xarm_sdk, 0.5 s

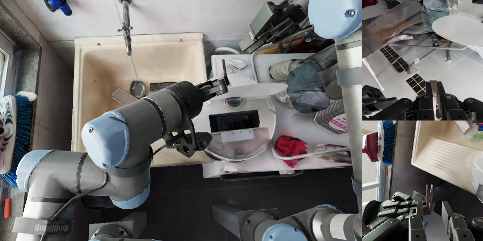R 464 -134 552, -19 62 -76, 21 -73 -65, 26. L 410 -82 493, 49 -74 -47, 14 59 -79, 8. Camera 189 47 980, 27 -6 -96, -7 -100 4
right.set_servo_cartesian([464.4, -134.0, 552.0, -139.4, 0.4, 16.1])
right.set_gripper_position(254)
left.set_servo_cartesian([410.1, -82.2, 492.8, -120.5, 23.3, -159.7])
left.set_gripper_position(79)

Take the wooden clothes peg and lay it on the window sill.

right.set_servo_cartesian([465.4, -138.9, 556.5, -139.4, 0.4, 16.1])
right.set_gripper_position(249)
left.set_servo_cartesian([441.6, -62.9, 480.9, -123.1, 19.4, -155.8])
left.set_gripper_position(0)
